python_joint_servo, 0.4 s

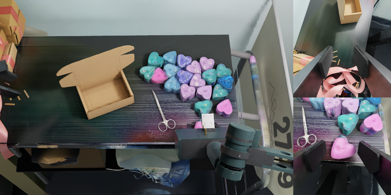R joints -52 73 15 -110 8 93 74, 402 -137 33, 58 2 -81, 3 -100 -1, 58. L joints -110 -67 112 -111 -52 97 38, 482 314 122, 10 -46 -88, -97 -24 1, 38. Camera 62 3 947, 42 0 -91, -1 -100 0
right.servo_j([-0.900, 1.267, 0.270, -1.919, 0.136, 1.619, 1.299])
right.gripper.move(0.058)
left.servo_j([-1.923, -1.166, 1.955, -1.936, -0.914, 1.699, 0.669])
left.gripper.move(0.038)

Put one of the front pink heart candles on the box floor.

right.servo_j([-0.905, 1.267, 0.262, -1.898, 0.126, 1.597, 1.303])
right.gripper.move(0.052)
